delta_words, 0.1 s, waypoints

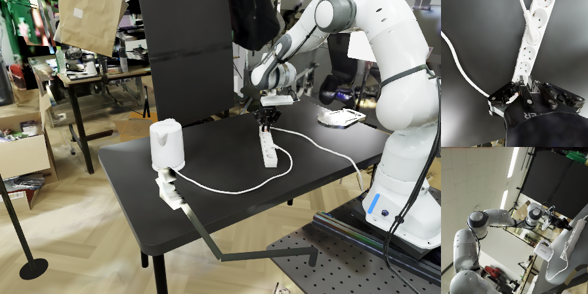R 212 605 1287, -1 100 -3, -98 -2 -19, 21. Camera 680, 0 48 88, 100 0 0

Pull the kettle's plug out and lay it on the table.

R right 6 up 20 near 46 tipaway 2 ccw 10 open 10
